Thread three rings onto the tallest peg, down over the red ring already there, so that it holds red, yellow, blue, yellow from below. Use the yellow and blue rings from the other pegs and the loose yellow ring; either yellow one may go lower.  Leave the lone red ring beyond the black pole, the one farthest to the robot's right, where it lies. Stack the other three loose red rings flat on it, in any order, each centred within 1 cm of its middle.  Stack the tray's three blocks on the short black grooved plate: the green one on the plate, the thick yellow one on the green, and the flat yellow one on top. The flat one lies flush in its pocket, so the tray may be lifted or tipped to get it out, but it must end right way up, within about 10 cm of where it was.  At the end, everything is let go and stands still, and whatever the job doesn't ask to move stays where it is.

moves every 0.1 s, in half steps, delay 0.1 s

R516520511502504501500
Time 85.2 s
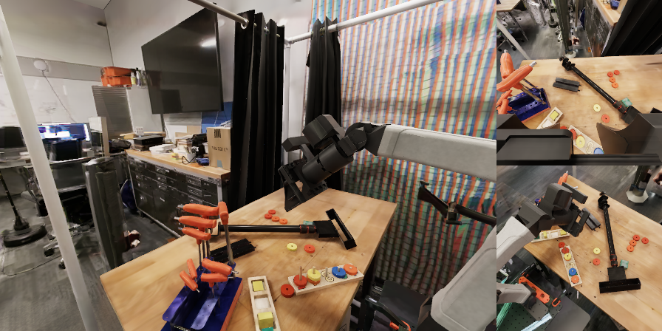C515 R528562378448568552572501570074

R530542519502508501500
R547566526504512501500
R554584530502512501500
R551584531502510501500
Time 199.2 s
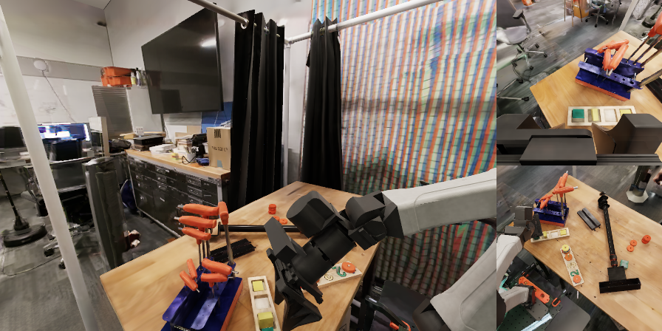C515 R512597325430571491487499599053

R477540500501504498500
R477538502501506498500
R478534504501506498500
R481534507501508498500
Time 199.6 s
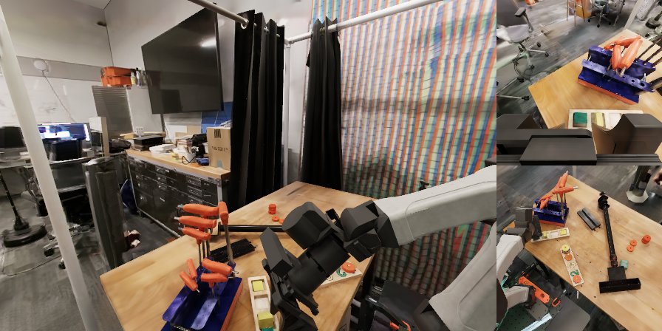C515 R509602323430571489484499599053

R485532510501510498500
R487530509501510498500
R487528509499510496500
R488526511499510496500
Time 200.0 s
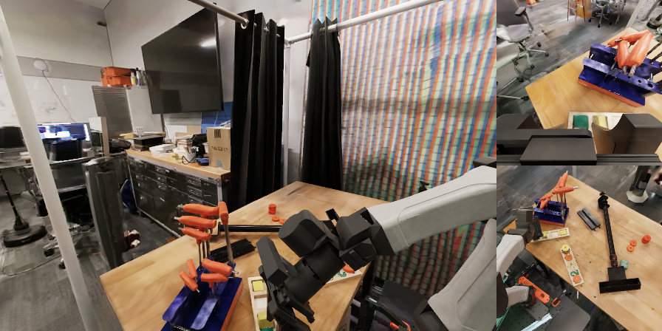C515 R508605323430571489484499599053

R490528512501510496500
R493530510501510496500
R495528511499510496500
R495522511499510496500
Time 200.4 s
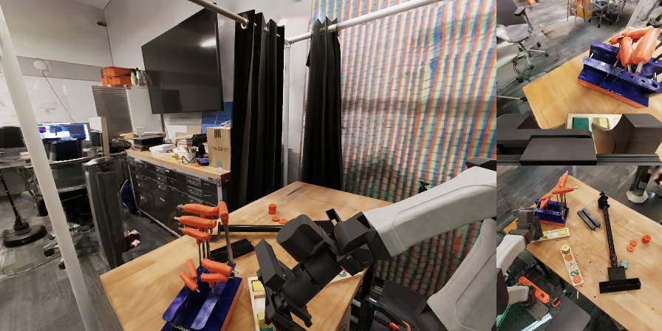C515 R507607323430570489484499599053

R495516511501508496500
R497514512501508496500
R499516510499508496500
R499516510500508494500
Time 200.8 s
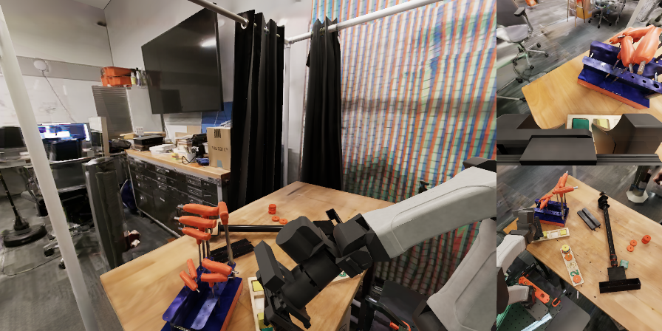C515 R506608323429570490484499599053

R502514509500508494500
R500508508501508496500
R500500506
hold
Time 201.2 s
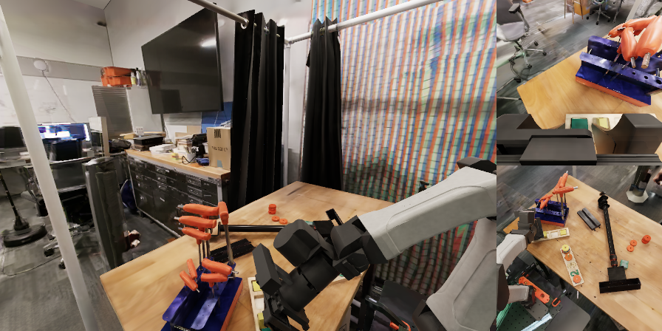C515 R507610324431572492488499599053

hold
hold
hold
R499498498500498500465
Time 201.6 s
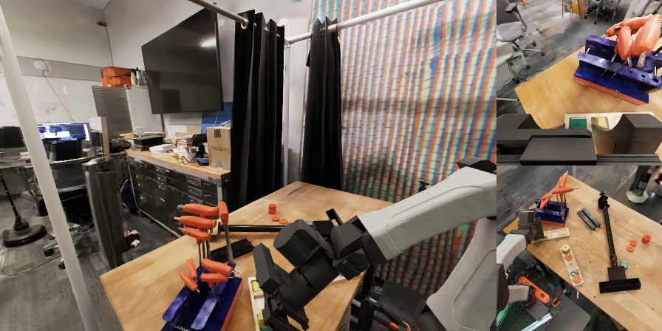C515 R507610325431572493489499599053

R498498499500498500465
R498498499500498500479
R501498498500498500491
R501500498500498500491
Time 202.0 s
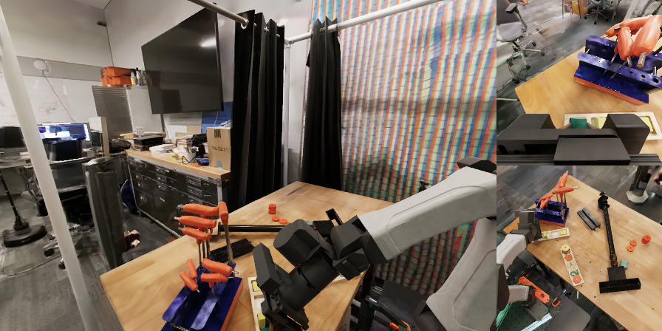C515 R507609325431572493489499599028

R500498500500498500491
R501476498
R502452499
R506426510500504500490
R507404521500506500490
R514414546500514500490
R522436569501520498490
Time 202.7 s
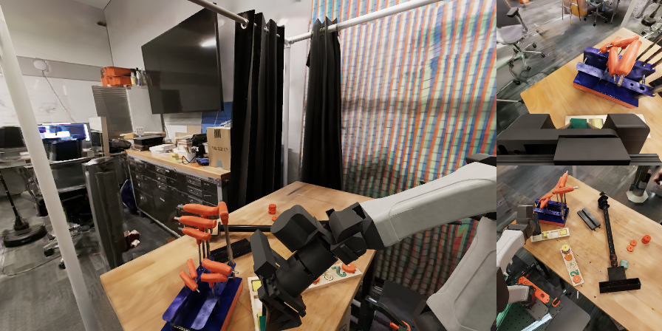C515 R504598327429570495491498600028

R532462578499522496490
R530476577498520493490
R522476577497518495490
R509472579499518498490
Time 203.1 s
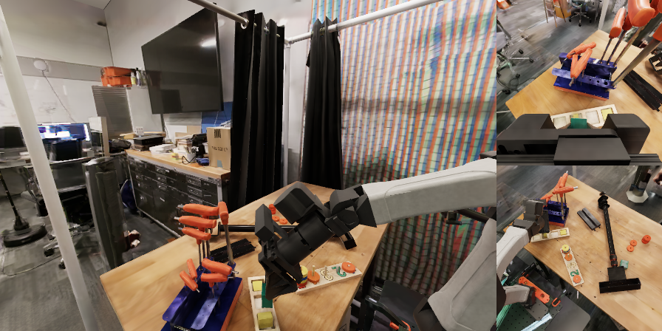C515 R507594342430571507508498600028

R505484549499510498490
R503492549497510497490
R503494557497512497490
R499490579497518497490
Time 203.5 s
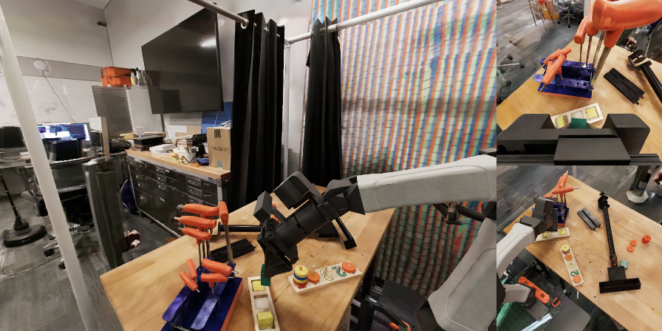C515 R507592352431571514518499598028

R500488558498512499490
R497490555498512499490
R495492561498514499490
R490492580498520499490
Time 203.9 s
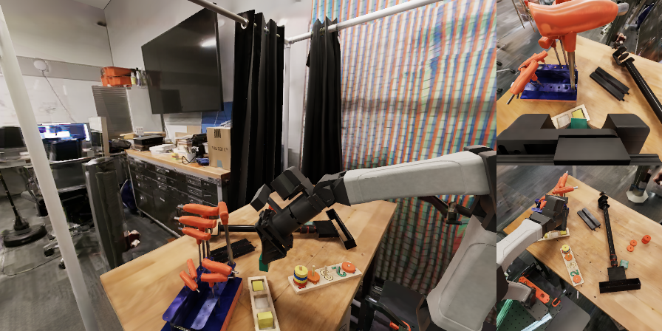C515 R506592363433572520527499596028

R495492561498516499490
R491492562499516502490
R487492569499520502490
R483492589499526502490
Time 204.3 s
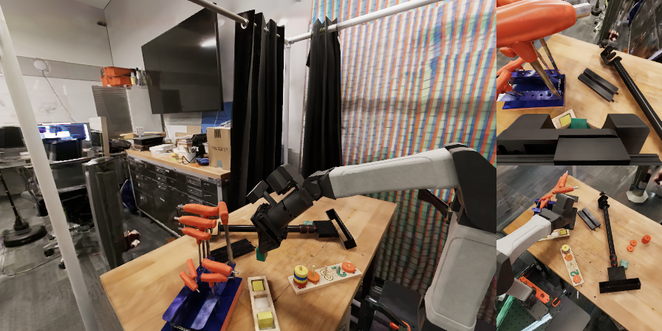C515 R504592373436572525535499594028

R479494598501530502490
R478494592501530502490
R477494583503528505490
R480490563503522505490
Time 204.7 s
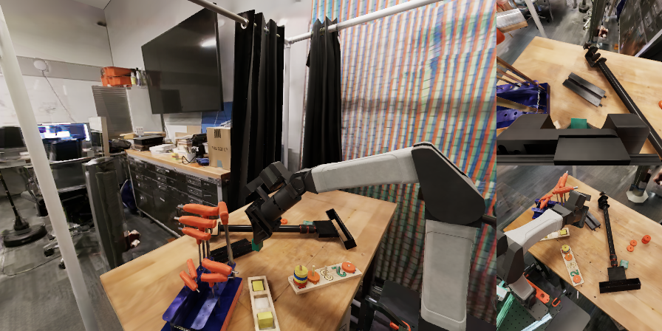C515 R502594385440573531546500589028

R482490555503520505490
R480488548505518505490
R481490546505516505490
R484492543503516505490
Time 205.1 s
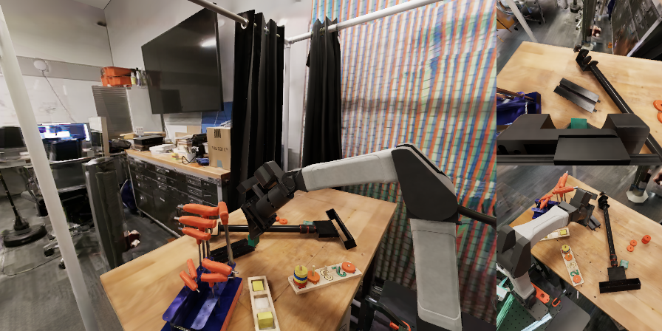C515 R499595392442573536553500585028

R487492540503514505490
R488488536505512505490
R489488532505512505490
R486488534505512505490
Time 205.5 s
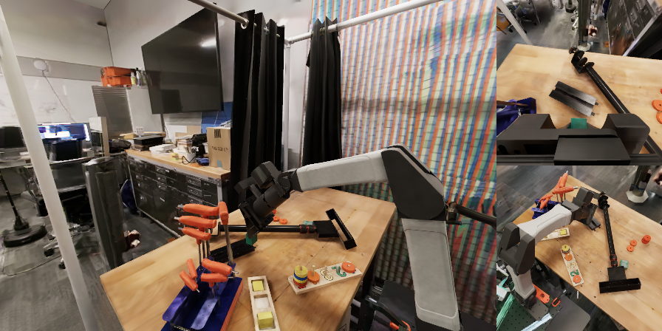C515 R497595395444574538556500583028

R484490535505512505490
R484490533505510505490
R489490526505508504490
R492488523505506505490
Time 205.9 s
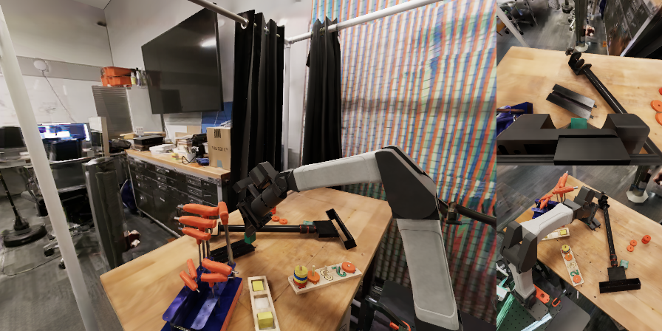C515 R496596397445574540558500581028

R493486519505506505490
R493486519503506505490
R493486519503506505490
R493486519503504505490
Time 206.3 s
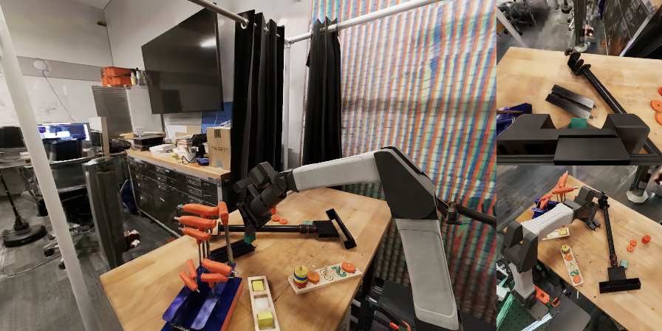C515 R495596397445573540559500581028

R496490513503504503490
R499496510
R500500506
hold
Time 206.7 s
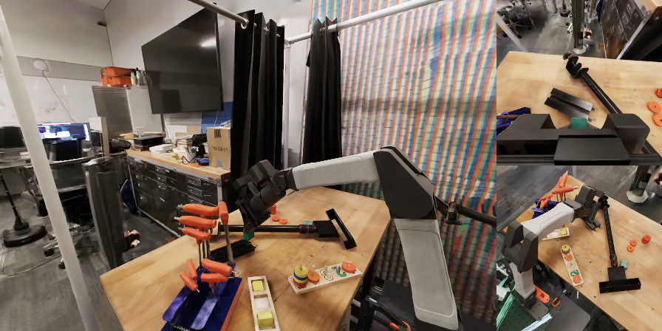C515 R495594399445572542560500580028

hold
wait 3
R487512509
R475526516
R477528514
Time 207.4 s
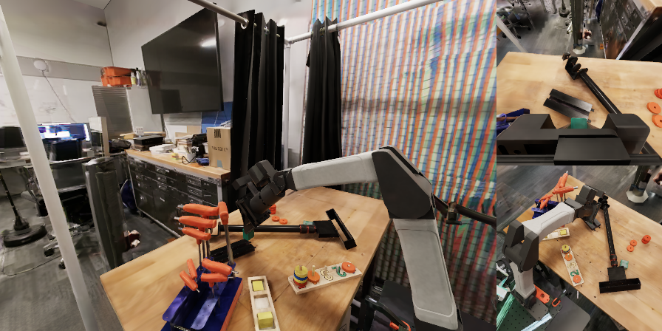C515 R494595400445572543561499580028

R478532510
R479524507
R477518508
R481512503
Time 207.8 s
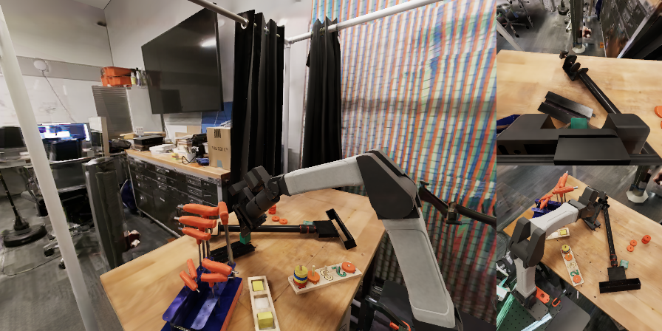C515 R491600403446572542561499579028

R485512500
R486512498
R485514500
R488514499
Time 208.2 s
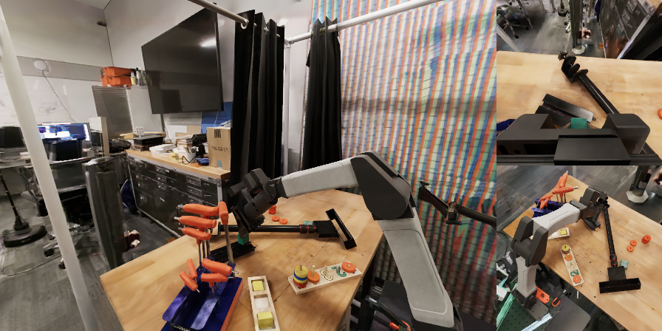C515 R490603404445572543561499579028

R490514497
R490514497
R490512497
R491512495
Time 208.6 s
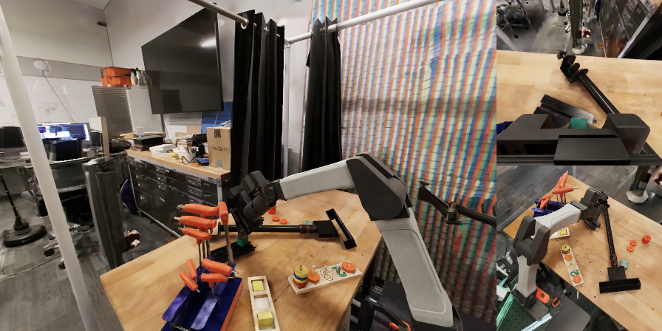C515 R489604405445571543561499579028

R494510492
R496508491
R496506491
R496508491
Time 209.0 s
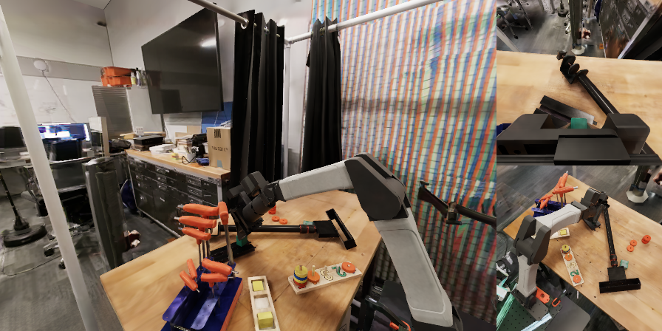C515 R488605406445571544561499579028

R498508491
R498508491
R498508491
R500508492
R502508494
R503508497
